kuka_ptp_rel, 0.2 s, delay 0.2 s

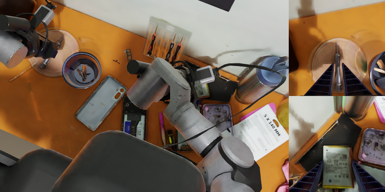R joints -57 -4 61 -59 -13 92 26, 415 -71 19, 37 -43 -82, -77 -64 -1, 68. L joints -2 58 -11 -100 52 57 81, 364 392 48, 41 -7 -91, -14 -99 1, 21. Camera 119 -25 1105, 19 8 -98, 39 -92 0

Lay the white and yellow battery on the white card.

R: PTP_REL {A1 3.09, A2 -10.15, A3 3.34, A4 -17.54, A5 -2.22, A6 5.57, A7 1.21}
R: GRIP(49.9)
L: PTP_REL {A1 -0.81, A2 -2.30, A3 -0.15, A4 -7.43, A5 -3.28, A6 6.19, A7 -10.51}
L: GRIP(21.3)
